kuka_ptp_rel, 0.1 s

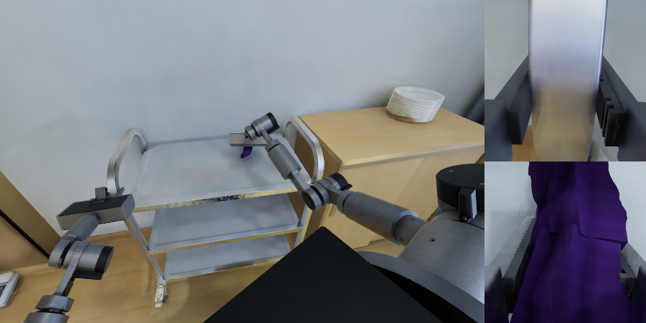R joints 152 -74 -96 -49 -12 67 32, 787 -555 27, 61 -47 -64, -61 -79 -1, 27. L joints -117 -116 120 -62 30 32 -25, 790 11 58, 86 -38 -35, -41 -91 0, 25. Torso joints 410. Base. Head -37 38. Camera 129 -37 569, 64 -47 -61, -59 -81 -1

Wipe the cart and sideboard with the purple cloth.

R: PTP_REL {A1 -1.24, A2 -0.63, A3 -0.28, A4 -2.27, A5 2.44, A6 -0.30, A7 -3.10}
R: GRIP(0.0)
L: GRIP(0.0)
